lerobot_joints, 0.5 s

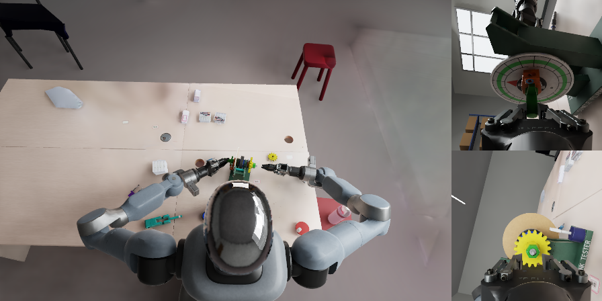R joints -7 36 -64 62 110 -34 -71, 482 -162 119, 17 99 -1, 20 -4 -98, 32. L joints 27 -37 37 -95 35 -14 -12, 514 17 116, 55 -82 -15, -19 5 -98, 18. Camera -116 27 1247, 52 0 -85, 2 -100 1
{"right_j1.pos": -6.6, "right_j2.pos": 35.9, "right_j3.pos": -63.8, "right_j4.pos": 61.6, "right_j5.pos": 109.7, "right_j6.pos": -33.8, "right_j7.pos": -71.0, "right_grip.pos": 31, "left_j1.pos": 27.4, "left_j2.pos": -37.5, "left_j3.pos": 37.2, "left_j4.pos": -95.0, "left_j5.pos": 34.5, "left_j6.pos": -14.4, "left_j7.pos": -12.4, "left_grip.pos": 17}

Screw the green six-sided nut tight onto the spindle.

{"right_j1.pos": -3.8, "right_j2.pos": 35.9, "right_j3.pos": -69.0, "right_j4.pos": 62.1, "right_j5.pos": 112.4, "right_j6.pos": -32.1, "right_j7.pos": -71.0, "right_grip.pos": 30, "left_j1.pos": 32.5, "left_j2.pos": -42.6, "left_j3.pos": 35.2, "left_j4.pos": -86.7, "left_j5.pos": 50.8, "left_j6.pos": -12.6, "left_j7.pos": -30.9, "left_grip.pos": 0}
